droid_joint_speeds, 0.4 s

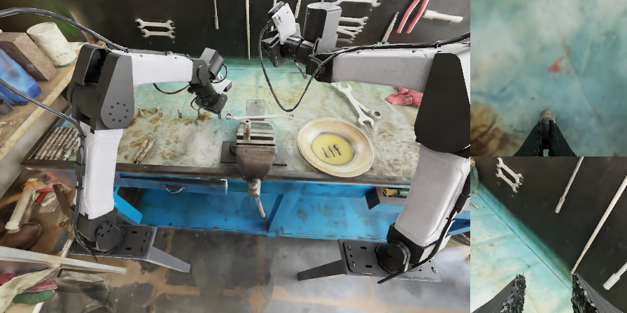R joints 26 116 90 17 -14 -22, 538 -39 272, 75 64 -16, 65 -68 34, 35. L joints -26 131 102 -39 0 0, 477 120 40, 34 -18 -92, -44 -90 1, 6. Camera -87 2 563, 56 6 -83, 7 -100 -3

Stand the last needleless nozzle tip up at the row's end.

[0.00, 0.00, 0.00, 0.00, 0.00, 0.00, 0.62, -0.01, 0.00, -0.01, 0.02, -0.03, 0.00, 0.75]
